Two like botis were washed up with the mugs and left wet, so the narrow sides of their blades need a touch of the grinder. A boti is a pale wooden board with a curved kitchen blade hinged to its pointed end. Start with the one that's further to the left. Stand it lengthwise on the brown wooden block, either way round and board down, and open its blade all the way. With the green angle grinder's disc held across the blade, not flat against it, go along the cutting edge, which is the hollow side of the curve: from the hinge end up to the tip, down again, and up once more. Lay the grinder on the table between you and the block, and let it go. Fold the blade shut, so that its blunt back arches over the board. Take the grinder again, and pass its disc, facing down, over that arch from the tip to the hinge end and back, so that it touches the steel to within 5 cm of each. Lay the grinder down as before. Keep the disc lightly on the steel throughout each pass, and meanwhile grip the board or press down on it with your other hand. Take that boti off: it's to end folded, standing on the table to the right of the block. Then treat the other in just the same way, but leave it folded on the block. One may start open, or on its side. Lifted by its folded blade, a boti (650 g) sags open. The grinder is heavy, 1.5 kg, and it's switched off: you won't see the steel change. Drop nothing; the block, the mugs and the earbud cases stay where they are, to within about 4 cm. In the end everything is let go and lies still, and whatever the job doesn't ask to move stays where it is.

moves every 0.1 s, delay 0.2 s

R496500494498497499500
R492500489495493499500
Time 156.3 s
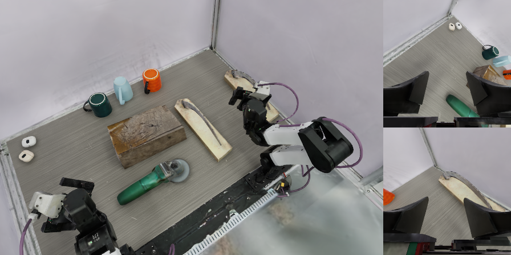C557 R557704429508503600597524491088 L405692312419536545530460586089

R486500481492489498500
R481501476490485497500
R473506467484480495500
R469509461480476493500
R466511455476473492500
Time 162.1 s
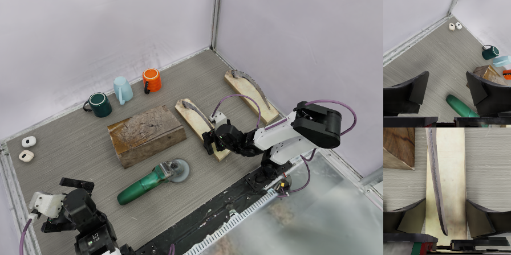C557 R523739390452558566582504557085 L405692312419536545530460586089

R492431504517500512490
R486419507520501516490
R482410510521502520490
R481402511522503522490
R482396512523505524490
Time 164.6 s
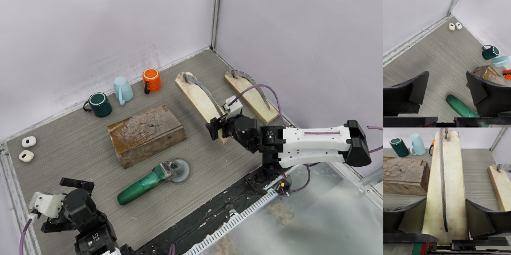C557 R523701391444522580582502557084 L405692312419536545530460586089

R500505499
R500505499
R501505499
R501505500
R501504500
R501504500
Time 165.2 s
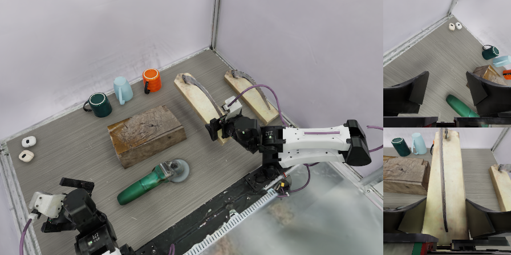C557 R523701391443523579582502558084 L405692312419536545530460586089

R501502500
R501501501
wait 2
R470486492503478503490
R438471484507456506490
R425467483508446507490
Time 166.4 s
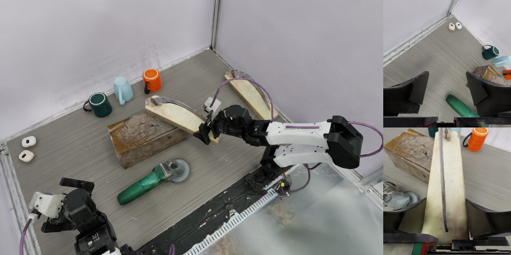C557 R506710389417535543546500589084 L405692312419536545530460586089

R439456483506448512490
R447467481502448509490
R453472480498448507490
R459477478495448506490
R465478473491448505490
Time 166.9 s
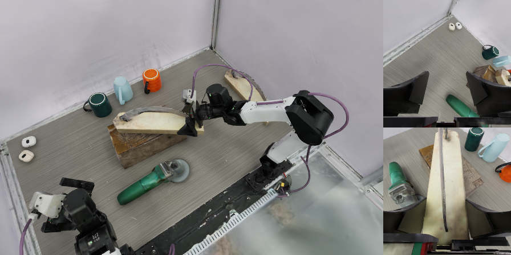C557 R486706389406534497499503600084 L405692312419536545530460586089

R471479468488448504490
R477491472490458505490 L508499511495505509500
R483503477493469505490 L516498522490510518500
R498512475491480504490 L522497531485513526500
R506513474488486501490 L519495531484512531500
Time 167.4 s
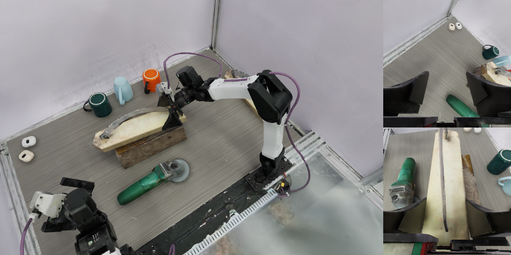C557 R469706392416534459457503590084 L406692314419535547534462586089

R511509471486489499490 L513490527485508534500
R516514469485490495490 L511486527487507535500
R520522468483492491490 L512483528488508536500
R524530467481493487490 L514482529488509535500
R526532467481494485490 L516481529489510535500
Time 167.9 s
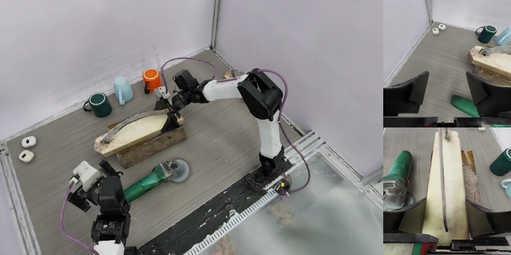C557 R467713393417535456454501589084 L418694329424521561562498578089

R527534467480494483490 L518479530490512534500
R527533466480494483514 L520479531490513534495
R527533466480494484506 L521480532489514534495
R527517467480495483505 L523480532489515533500
R528501467480495483500 L525481533489516533500
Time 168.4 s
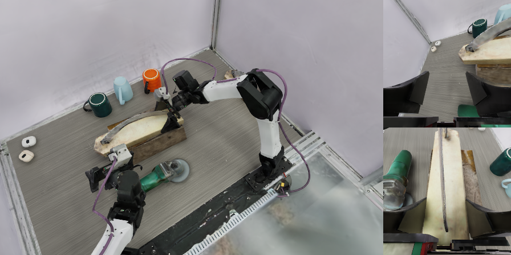C557 R467713393417534456454501589086 L426693342431506572568540562086

R526486473484496485500 L527480535489518533500
R523472480489497489500 L529479538489519532500
R531472488500497495500 L531476540489520532500
R540482495510498500500 L533476541490521532500
R549495499514499500500 L534479541488521532500
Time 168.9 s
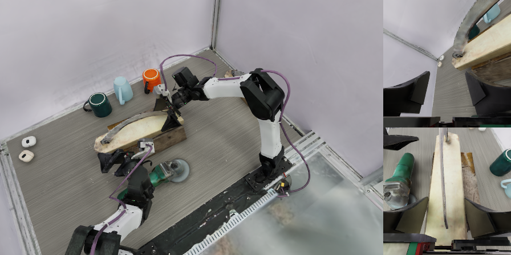C557 R467707393417535456454501589088 L434694354445500583555575536084

R554507503514500499500 L535483541487521533500
R543516499506499495500 L536484541486521533500
R531521491498498492500 L536488540485521533500
R522527482491497490500 L528494528488516525500
R521530478488497488500 L520497517492512516500
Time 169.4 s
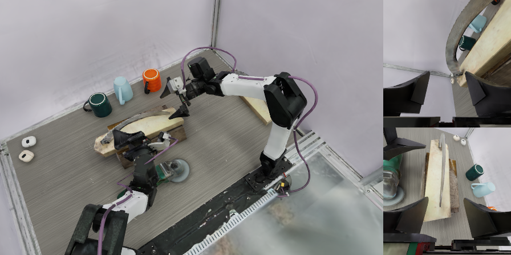C557 R476695400411533469458467585088 L444689369464499593529595512084

R521530477486497487500 L513499507496508509500
R521528478486497487500 L509497505498505504500
R520526478485497487500 L508496504500504502500
R519524479486498488500 L507496503500503501500
R516519482487498490500 L506495503501503501500
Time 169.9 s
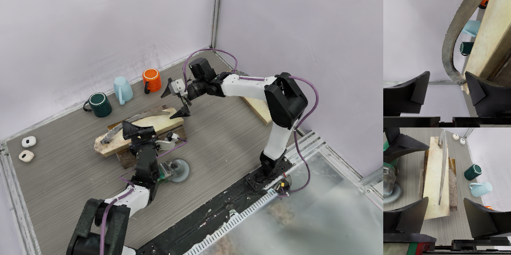C557 R477697400411535469458465584088 L449689373473503596513599500084

R514514485489499492500 L504495502
R511509489491499493500 L502496501
R509507492493500494500 L500497500
R506506494495500495500 L500498500
R504504496497500497500 L499498500
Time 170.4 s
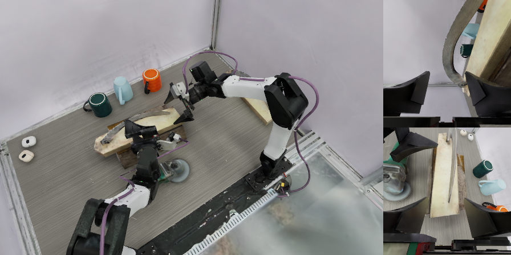C557 R480701396414537465454475585088 L450689374476503597512599499084

R501501498 L499498500
hold
hold
R499498501
R499498501
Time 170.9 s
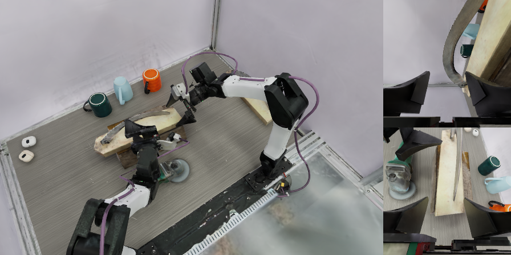C557 R482703395416539463453480586088 L451688374476503597512599500084

R499498501
R499498501
R499499501
R499499501
R499499501
R502496506501502502500
R506494512503503504500
R499498510508504507500
R492504504512505508500
R492523495506502503500
R494535495501501498500
R493527505499500497500
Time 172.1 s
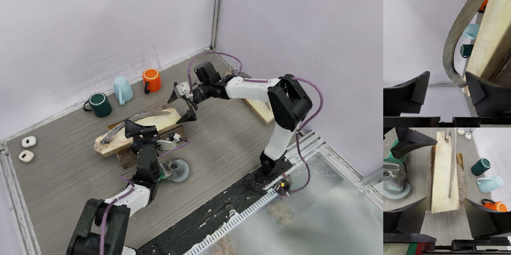C557 R483702397412536468457471586088 L451688374476503597512599500084

R491521515499500497500
R491518517496499496500
R491510518496498497500
R495511513488499493500
R500516508480500489500
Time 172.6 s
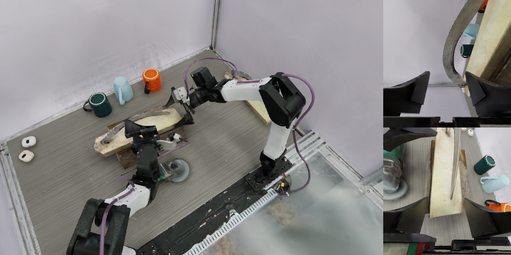C557 R480707398413536467456473586088 L451688374476503597512599500084

R500516507479501488500
R501516506480502488500
R501514504485503491500
R502512503488503492500
R503513499493502495500
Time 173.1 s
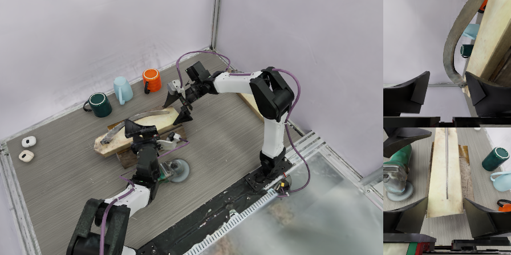C557 R479709400417537459453494588088 L451688374476503597512599500084

R504515496495501497500
R503515496496500497474
R503515496496500497474
R503513497497500497479
R503513497497500497479
